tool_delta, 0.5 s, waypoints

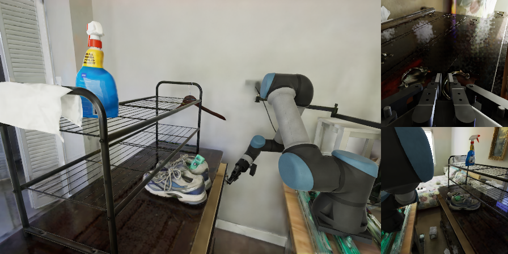R 259 569 951, -65 44 -62, -14 -87 -47, 10. Camera 447, 1 26 96, 100 -5 0

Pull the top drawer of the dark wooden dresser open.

R534503482500500500490
